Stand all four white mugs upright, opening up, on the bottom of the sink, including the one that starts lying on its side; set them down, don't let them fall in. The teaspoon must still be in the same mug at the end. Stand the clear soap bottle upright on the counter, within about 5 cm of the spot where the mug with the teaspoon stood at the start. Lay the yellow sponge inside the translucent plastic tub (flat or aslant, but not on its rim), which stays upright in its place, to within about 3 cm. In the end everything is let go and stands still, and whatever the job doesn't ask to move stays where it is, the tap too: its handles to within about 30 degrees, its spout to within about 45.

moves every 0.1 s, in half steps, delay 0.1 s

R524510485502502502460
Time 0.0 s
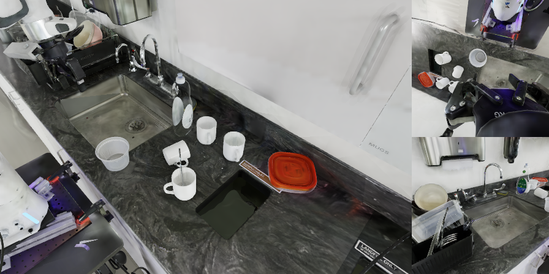C546 R397625423519597488416523550084e319552331

R548518470502504502460
R570524459503504505460
R585528453504504503461
R591530454504504503470
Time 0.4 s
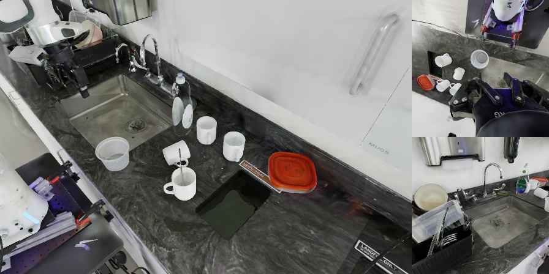C546 R402627419516598488417520552057e320552332

R591530454502504502480
R593530454502504502490
R593530454502502502500
R593530452502502502500
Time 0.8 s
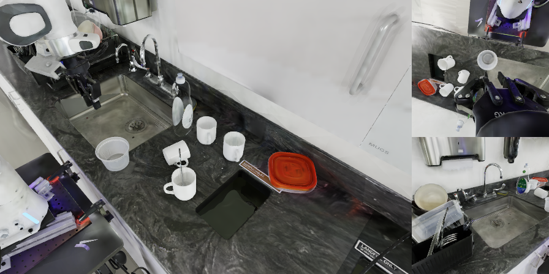C546 R416631411513599489419517556032e323550335

R593530452502502502500
R595528453504504503500
R597526453
R599524453502504502500
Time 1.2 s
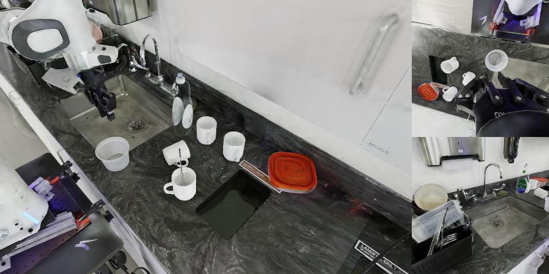C546 R427637404510599492420513559032e327547339

R599522453502504502500
R601522453
R604524452500504502500
R604524452500504502500
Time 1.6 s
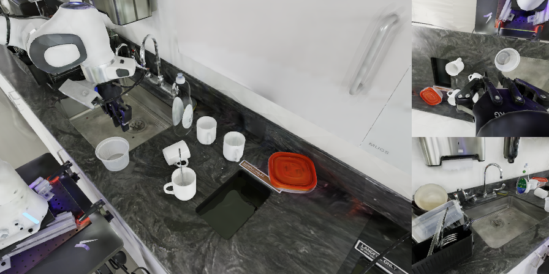C546 R437640398508599493422510561032e333545343

R604526452500504502500
R604526450502504502500
R604526452
R604526452504504503500
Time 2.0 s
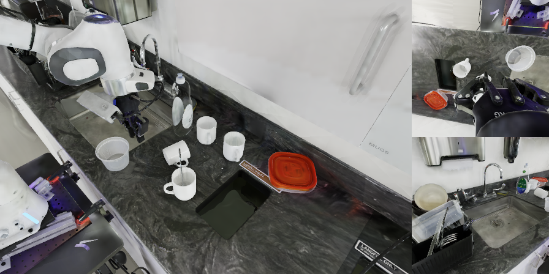C546 R451645389506600494423509564032e343542348

R601526455504504503500
R601526455505504505500
R603526458503504505500
R603526456504506503500
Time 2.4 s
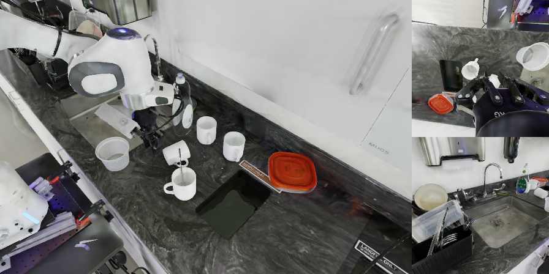C546 R463649382503600496425505566032e353541354

R605528456504506503500
R605528454504504503500
R581520469
R577520470502502500500
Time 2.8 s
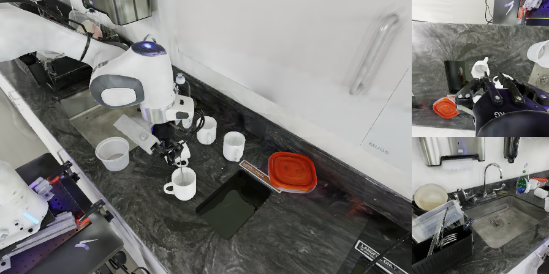C546 R473652376501600497427503568032e362542360

R570520475504502501500
R568518475
R564516474504502501500
R558514478
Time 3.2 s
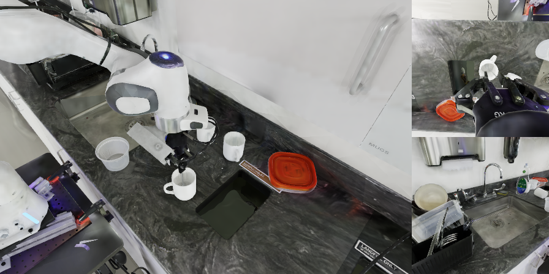C546 R481655372500600498428501570032e370544365

R549512482
R538508487
R531508492
R527508494
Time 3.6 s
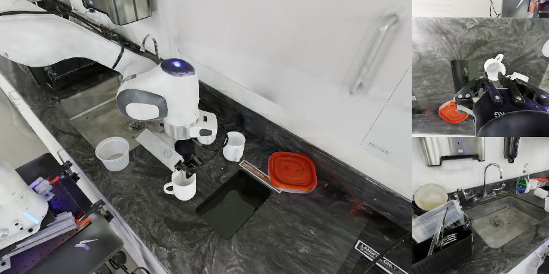C546 R486658369499600498429501570032e376546368

R527508494504500499500
R527510492
R527512492
R525508493
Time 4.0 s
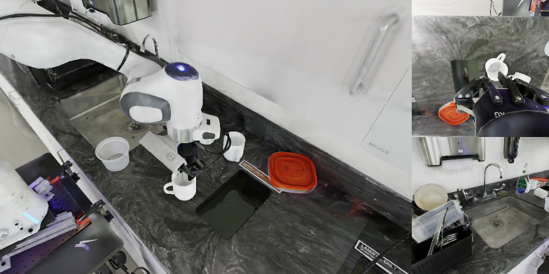C546 R487660368499600499429500571032e378547369

R523504495
R520500499
R518496498
R518496498
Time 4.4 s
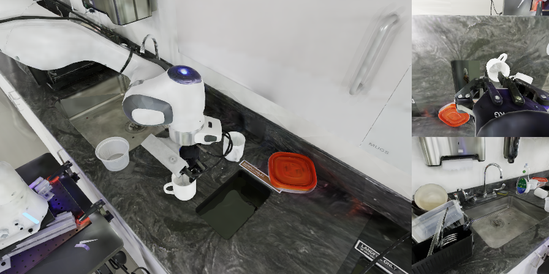C546 R488661368498600499429500571032e379547369

R516496498
R514498498
R510500499
R506500501
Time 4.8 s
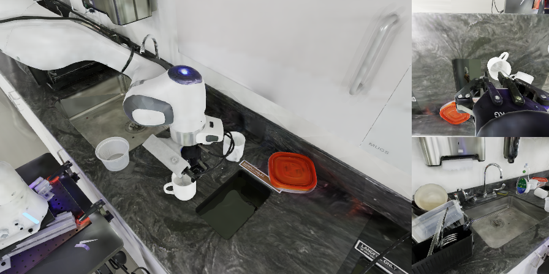C546 R490660368500600500429500570032e380548369

hold
hold
hold
hold
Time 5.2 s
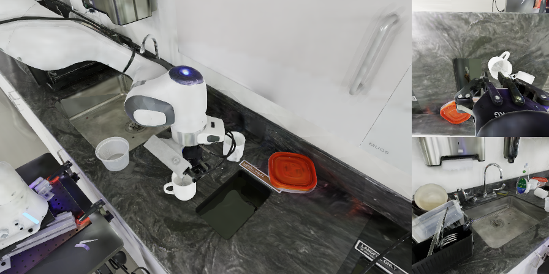C546 R490660368500600500429500570032e380548370

hold
R497526504
R499552506
R499570506
R495578503
R496570501
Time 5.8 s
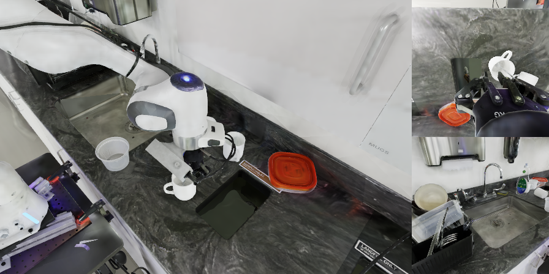C546 R491667369500600500429500570032e383550371

R494558499
R494544499
R494532501
R494520501
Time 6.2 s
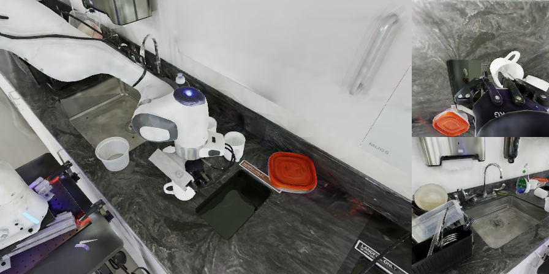C546 R491675368500600499429500570032e387552374

R492510503
R492504503
R492502503
R492500503502500500468
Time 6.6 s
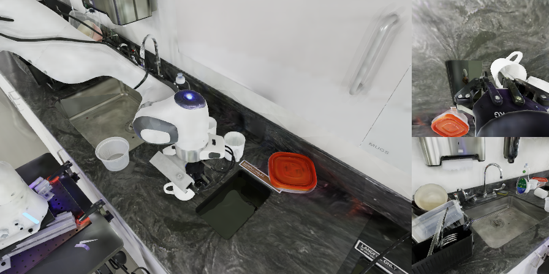C546 R491676368500600499429500570032e388552374

R492500503502500500468
R492500503502500500471
R492500503500500500481
R494498501500500498491
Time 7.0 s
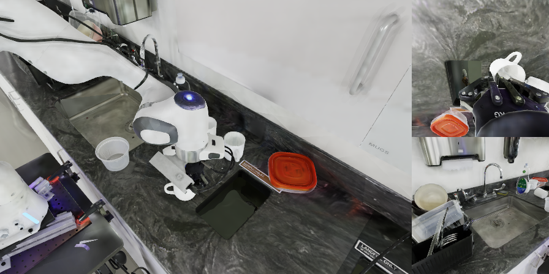C546 R491677369499600500429500570006e388552374

R494496501500500498494
R496498501500500498494
R496498501500500500494
R496498501
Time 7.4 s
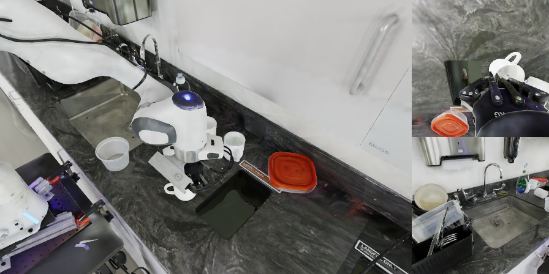C546 R490677369500600500429500570006e387552374

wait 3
R498482500
R498466500
R494440503
R487418508
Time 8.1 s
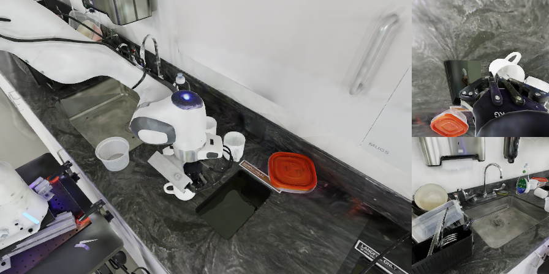C546 R490676369501600500428500570006e386551373

R485426508
R487442508
R489464505
R490480501
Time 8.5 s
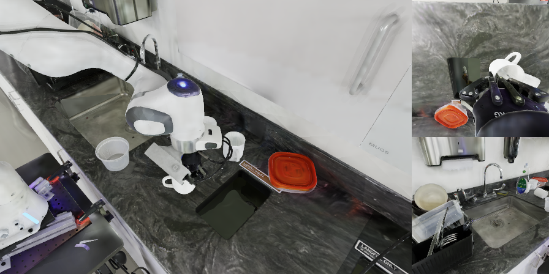C546 R489668370502600501428500569006e382549371

R492488499497504504494
R494488497497504504494
R498486498
R500486498
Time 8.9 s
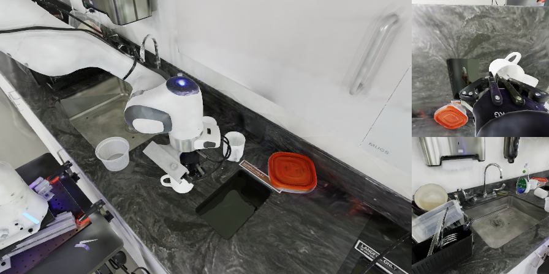C546 R488668370500600501429500570006e381548370

R505488497
R506492497
R506496497
R504500499
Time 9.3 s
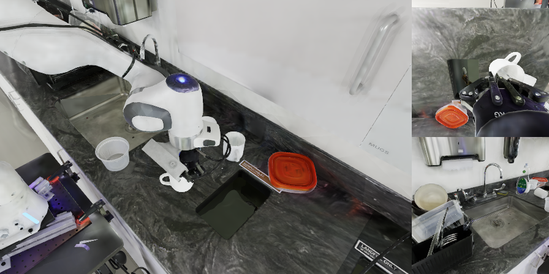C546 R488666370500600501429500571006e381548370

R504504501
R502504500
R502504500
R502504500
R502504498
R502504498
R502504498
R502504498
R502504498
R502502498
R504502501
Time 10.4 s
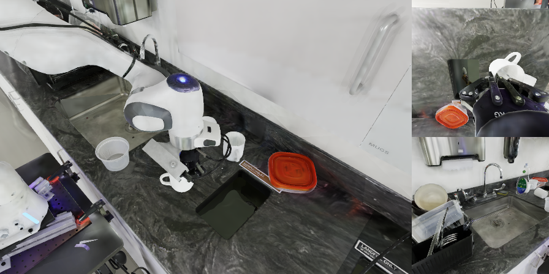C546 R488666370500600500429500571006e381548370

R504500501
hold
hold
hold
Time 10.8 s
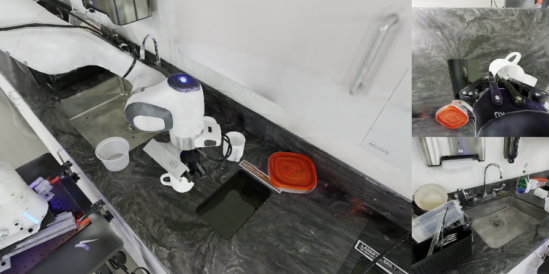C546 R488666370500600500429500571006e381548370

hold
R475474523
R452446544
R431434563500502500494
R415430575
R407436574
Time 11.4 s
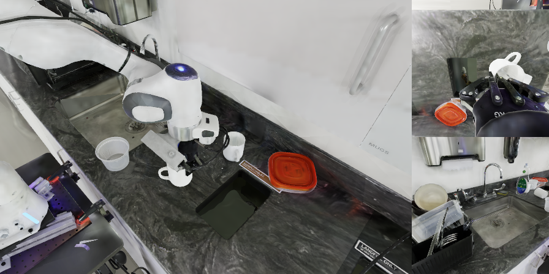C546 R485660376500600498430501571006e376546369

R405450574504504499494
R405460572504504499494
R407468574
R409476576
